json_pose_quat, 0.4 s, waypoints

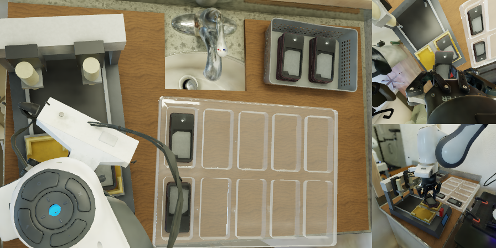R 380 268 168, 0 1 -100, -39 -92 0, 54. Camera 435 236 868, 8 -23 -97, 6 -97 23
{"arm": {"position": [0.380, 0.268, 0.168], "rotation": [0.002, -0.980, 0.200, 0.002], "gripper": 0.054}}

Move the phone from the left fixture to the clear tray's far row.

{"arm": {"position": [0.381, 0.270, 0.170], "rotation": [0.001, -0.979, 0.202, 0.002], "gripper": 0.014}}
